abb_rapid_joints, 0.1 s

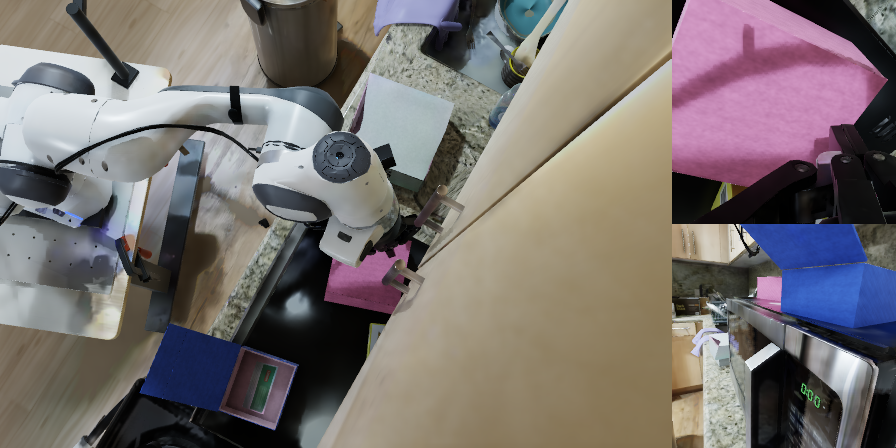R joints -15 17 12 -72 -13 106 64, 713 -106 399, 28 -18 -94, 89 42 18, 0. Camera 643 -263 1517, -2 17 -99, 99 14 0
MoveAbsJ [-14.6,17.2,11.5,-71.5,-12.9,105.7,64.2], vmax, fine, tool0;
g_MoveTo 0.0;

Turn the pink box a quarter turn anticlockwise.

MoveAbsJ [-9.2,26.0,8.9,-64.3,-17.3,110.3,87.4], vmax, fine, tool0;
g_MoveTo 0.4;
